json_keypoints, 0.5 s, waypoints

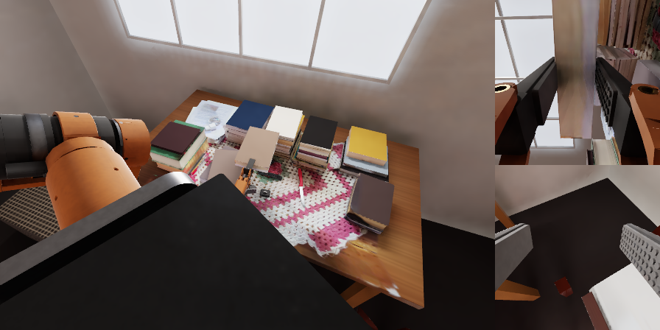R 620 -397 122, 75 0 -66, 1 -100 0, 73. L 426 501 169, 85 53 1, 0 3 -100, 31. Base. Head 50 49. Camera 31 46 868, 42 51 -76, 77 -63 0
{"right": {"points": [530.2, -397.3, 201.8, 619.9, -350.5, 122.3, 620.7, -443.1, 122.6]}, "left": {"points": [324.6, 437.7, 168.1, 426.3, 501.9, 144.2, 426.5, 500.6, 194.7]}, "base": [0.0, 0.0, 0.000], "head": [0.875, 0.849]}

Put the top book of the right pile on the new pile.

{"right": {"points": [530.4, -396.9, 201.7, 620.1, -350.1, 122.3, 620.9, -442.7, 122.6]}, "left": {"points": [219.2, 465.8, 100.3, 305.5, 547.9, 82.5, 306.4, 548.8, 102.5]}, "base": [0.0, 0.0, 0.001]}
